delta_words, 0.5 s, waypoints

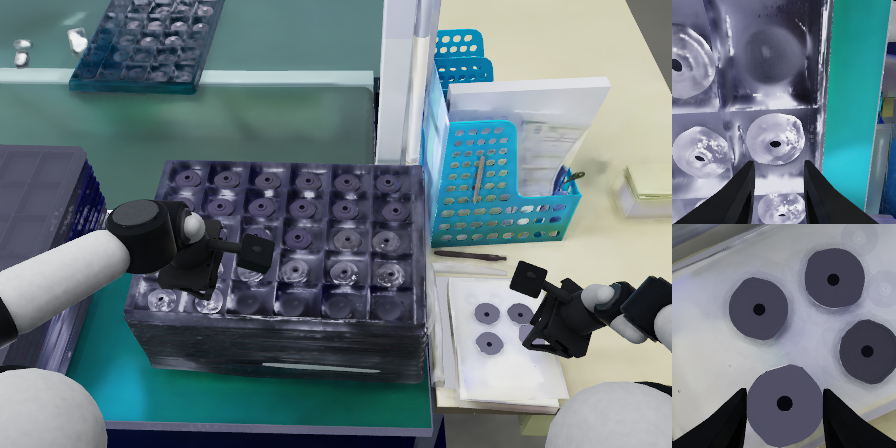R 296 869 496, -41 89 19, 45 2 89, 39. L -190 754 508, 6 100 6, -9 7 -99, 26. Camera 949, -1 77 64, 100 1 0

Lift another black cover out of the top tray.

R left 3 down 12 away 3 tipright 3 close 5 L left 3 down 11 away 5 tipaway 1 ccw 1 tipleft 1 open 1
